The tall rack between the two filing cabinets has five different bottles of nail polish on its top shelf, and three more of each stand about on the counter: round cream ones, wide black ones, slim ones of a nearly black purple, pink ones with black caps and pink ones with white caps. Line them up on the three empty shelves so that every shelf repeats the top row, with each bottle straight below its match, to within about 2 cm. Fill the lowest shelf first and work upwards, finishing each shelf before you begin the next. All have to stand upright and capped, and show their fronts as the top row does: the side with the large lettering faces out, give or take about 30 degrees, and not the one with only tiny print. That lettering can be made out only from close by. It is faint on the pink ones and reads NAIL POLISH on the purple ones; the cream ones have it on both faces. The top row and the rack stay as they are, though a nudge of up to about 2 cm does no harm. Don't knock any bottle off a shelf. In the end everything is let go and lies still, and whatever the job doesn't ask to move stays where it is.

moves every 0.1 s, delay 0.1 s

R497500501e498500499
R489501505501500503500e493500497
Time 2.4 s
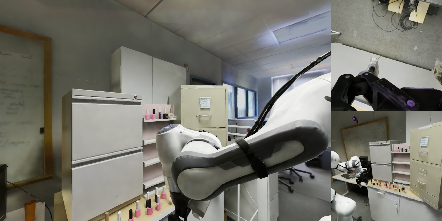C500 R524600362521597514438524425088e611502295

R476503512502500507500e484499494
R462504520502501511500e473499491
R451506529503501515500e463499491
R442506538504501517500e454499493
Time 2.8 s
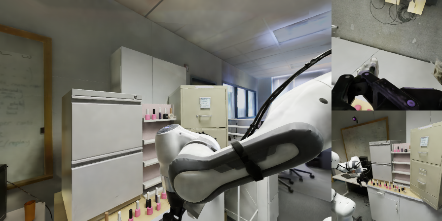C500 R517601365514598517436522426088e607502294

R437504547505501519500e449499498
R435502554506501520500e445499504
R437500560507501521500e446499511
R441498565508502521500e448500516
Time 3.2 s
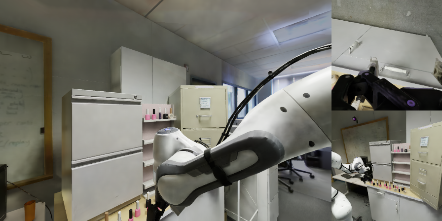C500 R500603378494597524431513429088e594502292

R449495567508503521500e452500521
R457492567509504520500e458501524
R466489563509504518500e465501525
R474487556508504515500e473501524
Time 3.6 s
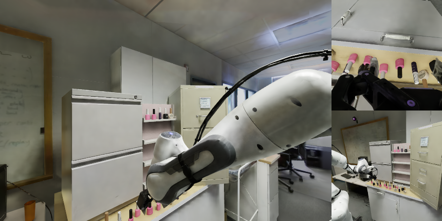C500 R486602397475591534426505433088e581502296

R481488545507504512500e480501520
R486489532505502508500e486500515
R489492518503501505500e492500509
R492493509502499503500
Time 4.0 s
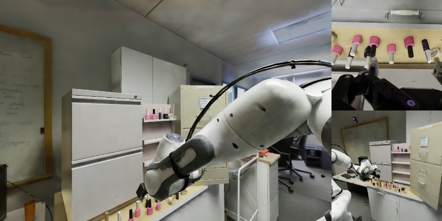C500 R482600410468585541422501437088e575502302

R493494505
R494494504
R495495503
R495495503
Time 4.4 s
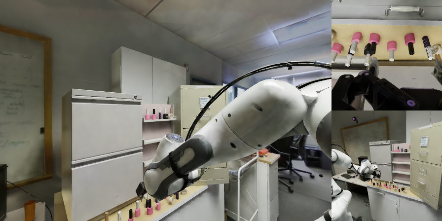C500 R481600411466584542422500437088e574502303

R496496503
R498497503
R499499502
hold
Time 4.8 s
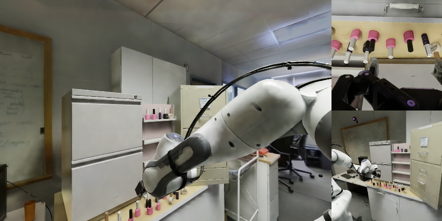C500 R480599412465584542423500437088e574502303

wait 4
Re500500500
R500502499499500499500e501499503
R499505499499499499500e502498508
R498509498498498498500e503497514
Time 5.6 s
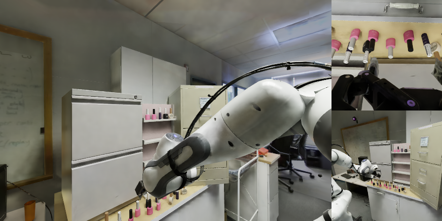C500 R480599412465584542423500436088e574502303

R497512498497496497500e504496520
R496515498496495496500e506494527
R495517497495494496500e508494534
R494519496494494495500e510494540
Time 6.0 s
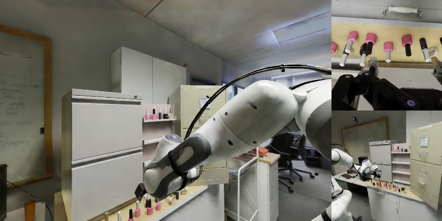C500 R480602411466585539426501433088e575501308

R492521494494493495500e512494545
R491523493493493496500e514496550
R491524492493492496500e516498554
R491523492492491497500e518500557
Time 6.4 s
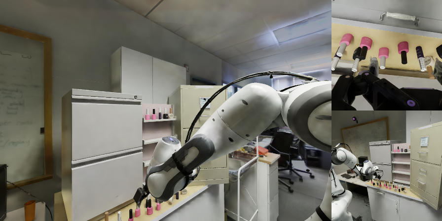C500 R478607410467588533432502427088e578500318

R490523491492490497500e520503560
R490523490493490497500e522506563
R489523489493490498500e523510565
R489521490494490499500e526514566
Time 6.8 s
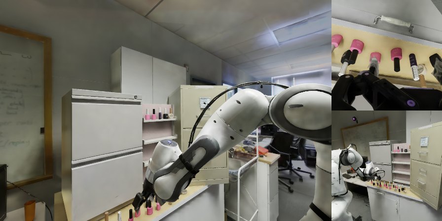C500 R475613409466590526441501419088e582500333

R489519492494490500500e527518567
R489518493495490501500e529523567
R488516494496490503500e530527566
R488515495497490504500e531532565
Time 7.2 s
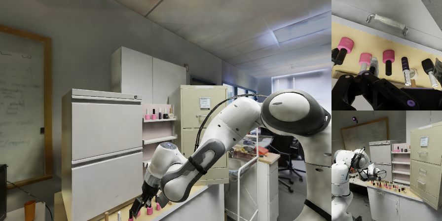C500 R472617408462590520451499413088e589504349

R488514497498491505500e531536563
R488512498499491506500e531540560
R488511500500492507500e531543557
R488509501500493507500e530546554
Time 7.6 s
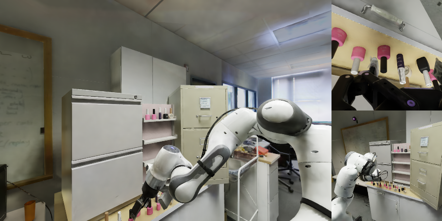C500 R469619409454587517461497408088e598512365

R487508503501495508500e529549550
R487507504502496509500e527551546
R487507506502497510500e526553542
R488507507502498510500e524554538
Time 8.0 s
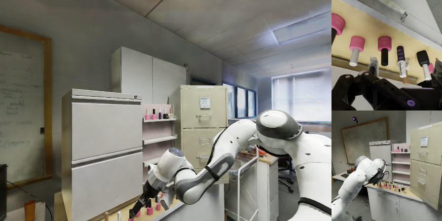C500 R466618412445582517467497406088e607524377

R489507507503499510500e522554534
R489506507503499510500e519553530
R489506507503500510500e517551526
R489505507503501509500e514548522
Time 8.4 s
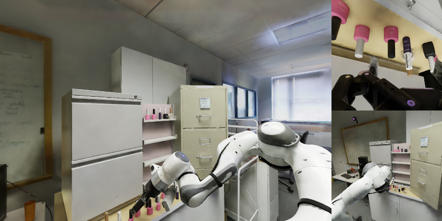C500 R464617416435574519470498405088e614537386

R490506506503501508500e511545519
R490506505503502507500e509542516
R491506503503502507500e507537513
R491507501502502506500e504532511
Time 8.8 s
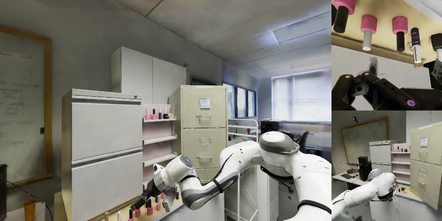C500 R463616421429567522470499405088e619548390

R492508499502502505500e502527509
R493508497501501503500e500521507
R494509495e498514505
R494509492e496508504
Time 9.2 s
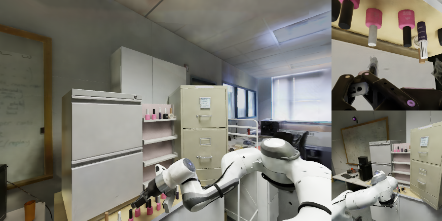C500 R462615424425561524468499405088e621556392

R495510491
R495511490
R496511490
R496512490
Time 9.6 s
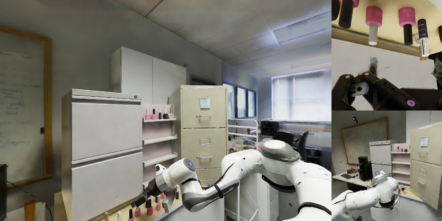C500 R462615425424561525468498405088e622558393

R496511489
R496509489
R497507492
R499505497
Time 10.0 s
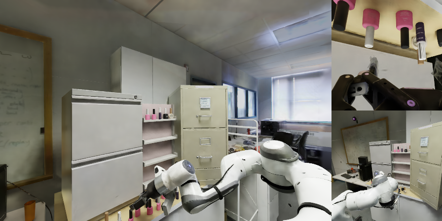C500 R461617422425561525468500405088e621558393

R501503500
R501501502
R501499502
R501498502
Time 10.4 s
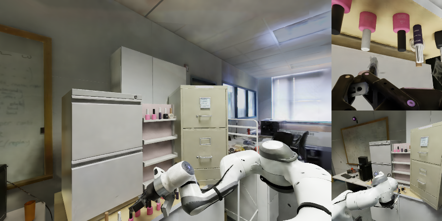C500 R460618422425562525468499405088e620558393

R501498502
R501498502
R501498502
R501498502
R501498502
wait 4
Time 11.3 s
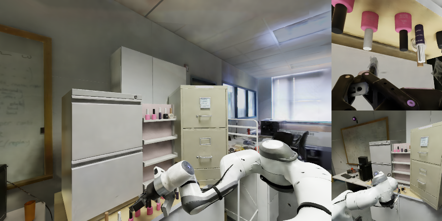C500 R461618422426562525468500405088e620558393

hold
hold
hold
hold
hold
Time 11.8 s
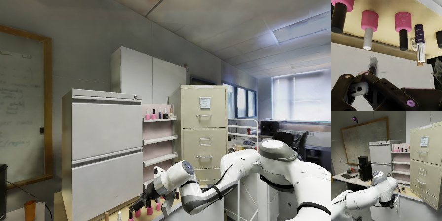C500 R460618422426562525468500405088e620557393

hold
R499505500500500500460
R497510500500501500460
R494517501500501500462
R491523501500500500472
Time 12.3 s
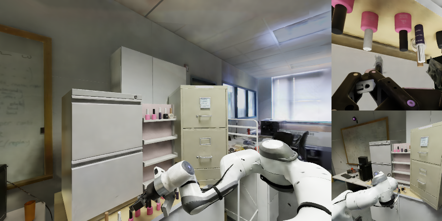C500 R461618422426562525468500405070e620558393

R487526501500500501481
R484526501500499501491
R482524501
R482523501
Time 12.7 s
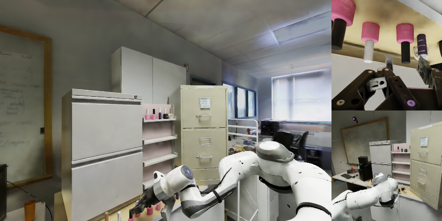C500 R460625423427563526467501406046e619560394

R485516500
R487511499
R489506498
R490505498
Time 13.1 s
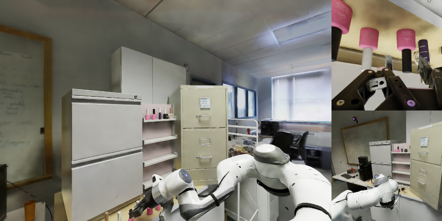C500 R459628424427563526467500406046e617563395

R491505497500499502460
R491505497500499502460
R492505497500499502460
R494504498500500502467
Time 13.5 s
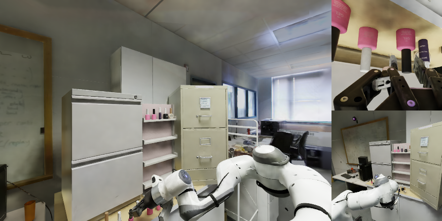C500 R458629423426562526468500405028e616564396

R496502499500500501476
R499501500500500500484
R502491499500501499484
R504480498500501499484
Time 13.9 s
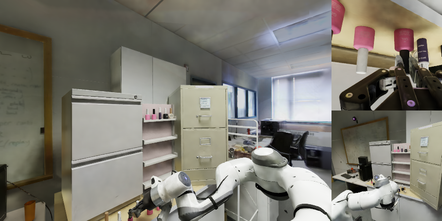C500 R456629423425561525468499405016e616567396

R513462497500504499490
R522446496500507498490
R537440506500511497490
R549442515500514495490
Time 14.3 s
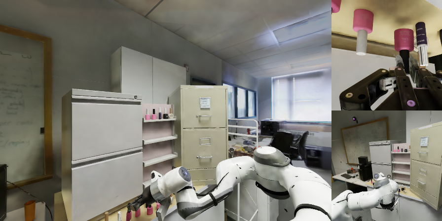C500 R455619423423558526466497406016e618564395

R555453533501517493490
R555463546501518493490
R549474559500518493490
R542481566500518494490
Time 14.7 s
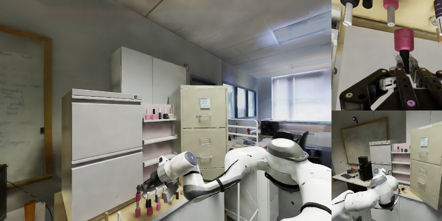C500 R467603434427558537453497412016e626555390

R535486573500518494490
R530488577500518495490
R528493578499517495490
R527498579499517496490
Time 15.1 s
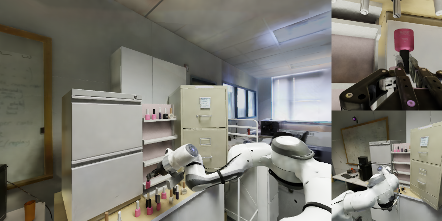C500 R476599456435559549439498421016e628553389

R524509575499516496490
R521517571499515496490
R514522559499512496490
R508524551499510497490
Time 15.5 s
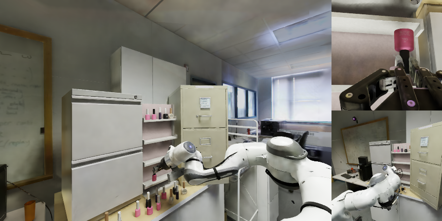C500 R483601478444560557428498431016e624554391

R500521540499507498490
R496518533500505498490
R494513525500503498490
R495509520500502498490
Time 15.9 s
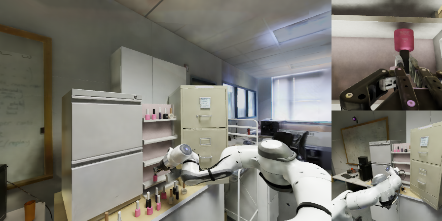C500 R483607489448561560424498436016e619558394

R498505514
R502503510
R505502507501501497490
R506501505501500497490
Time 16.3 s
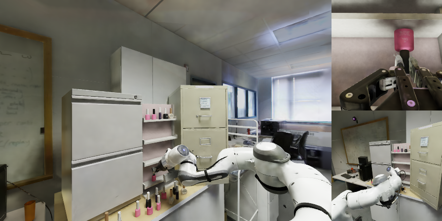C500 R481609492448561560423497437016e615560395

R506501504501500497490
R506501503501500497490
R505502501
R503501500
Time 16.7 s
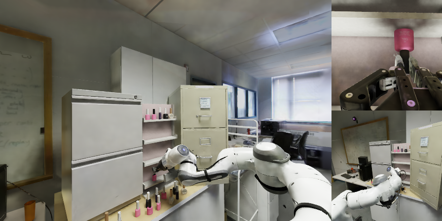C500 R482609493449561561423499437016e615560395

R502500499
hold
hold
hold
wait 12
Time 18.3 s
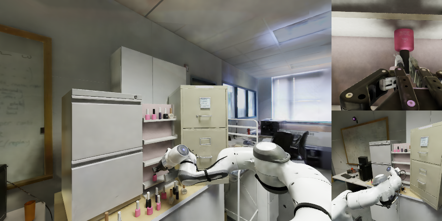C500 R482609493450561561423500437016e615560395

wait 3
R500503500
R500506500
R500508500
R500508500
R500508501499500500530
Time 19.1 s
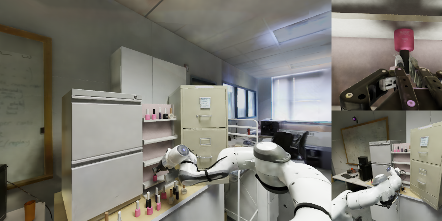C500 R482609493450562561423500437016e615560395

R500507501500500500530
R499506501500500501529
R499506501500500501520
R499506501500500501511
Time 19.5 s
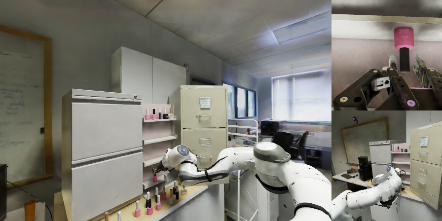C500 R483610493450562561423500437039e615560395

R499505501
R502501497
R505498493
R509495488
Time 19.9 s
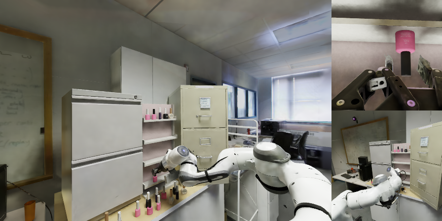C500 R483612493451562561422500437046e616560395

R513492484
R522488473
R529487464502498502500
R544490451505496503500
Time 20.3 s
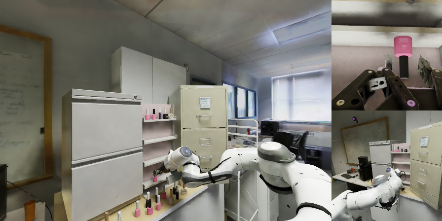C500 R487611488450562560423499437046e621559393

R555495441507493505500
R560501437507492506500
R560505436507491506500
R548507445506492506500
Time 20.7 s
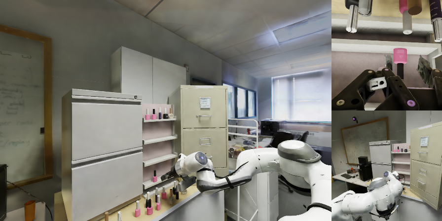C500 R501612474444557561426500432046e638557385

R534508455505493506500
R515509472503494505500
R500510486502496505500
R491503495502497504500
